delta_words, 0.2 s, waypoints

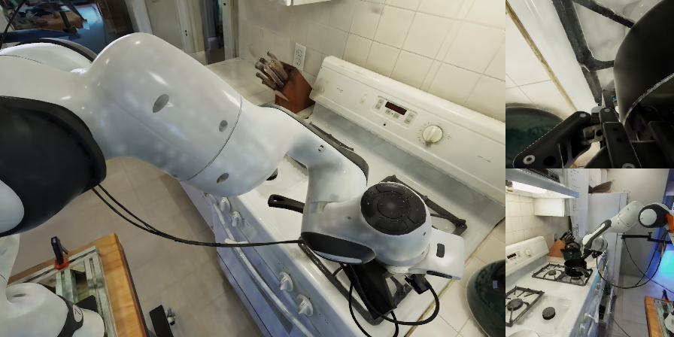R 328 546 246, 47 87 17, -34 0 94, 17. Camera 634, 0 70 72, 100 0 0

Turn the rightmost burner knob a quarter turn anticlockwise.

R left 3 up 4 tipaway 0 open 20
